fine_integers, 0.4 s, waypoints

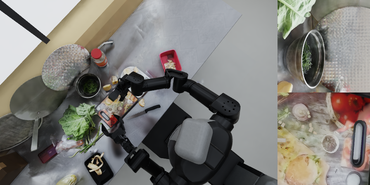R 522 70 53, -1 46 -89, 100 2 0, 21. L 483 217 144, 95 -16 -26, -17 -99 0, 92. Camera 341 45 1191, 8 -10 -99, -77 -63 0
52186,6955,5300,-19344,-19749,-4709,2129,48275,21716,14364,24042,-2006,18495,9240

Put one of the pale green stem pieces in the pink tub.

52059,7916,2868,-19385,-19759,-4617,2008,48275,21716,14364,24042,-2005,18495,9240
